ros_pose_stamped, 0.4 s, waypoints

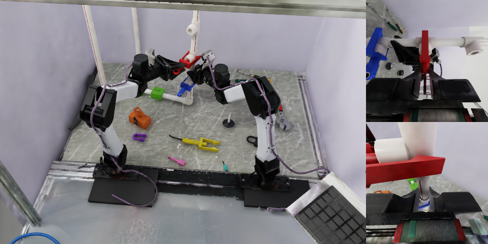R 447 30 214, 68 73 5, 73 -68 -2, 25. L 364 66 301, 66 -75 -3, -2 -5 100, 20. Camera -740 -45 1165, 67 7 -74, 9 -100 -1
right_pose: {position: {x: 0.4473, y: 0.0303, z: 0.2138}, orientation: {x: -0.635, y: -0.269, z: -0.660, w: 0.298}}
right_gripper: {position: 0.0248}
left_pose: {position: {x: 0.3645, y: 0.0664, z: 0.3006}, orientation: {x: 0.677, y: 0.238, z: 0.262, w: 0.645}}
left_gripper: {position: 0.0198}

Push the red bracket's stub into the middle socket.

right_pose: {position: {x: 0.4473, y: 0.0304, z: 0.2138}, orientation: {x: -0.635, y: -0.266, z: -0.662, w: 0.297}}
right_gripper: {position: 0.0000}
left_pose: {position: {x: 0.3706, y: 0.0627, z: 0.3013}, orientation: {x: 0.675, y: 0.232, z: 0.263, w: 0.649}}
left_gripper: {position: 0.0000}
